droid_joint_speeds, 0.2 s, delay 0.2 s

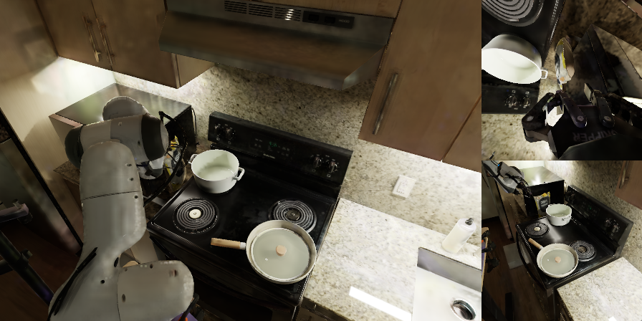R joints 52 46 -5 -93 -73 172 89, 498 615 259, 53 35 -77, -53 85 2, 45. Camera -57 -325 1097, 60 47 -65, 62 -78 0

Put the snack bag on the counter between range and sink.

[0.01, 0.00, -0.01, 0.00, 0.00, 0.01, 0.01, 0.48]
